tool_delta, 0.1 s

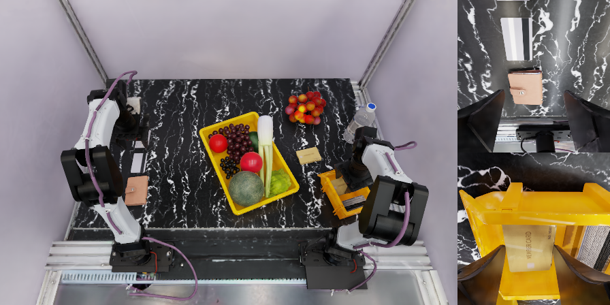R 394 903 398, 24 97 5, 31 -3 -95, 55. L -334 823 514, 1 98 18, 100 -1 1, 71. Camera 963, -1 86 50, 100 1 0

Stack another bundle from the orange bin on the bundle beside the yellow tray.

R501500495499500500490 L500500500500500500501
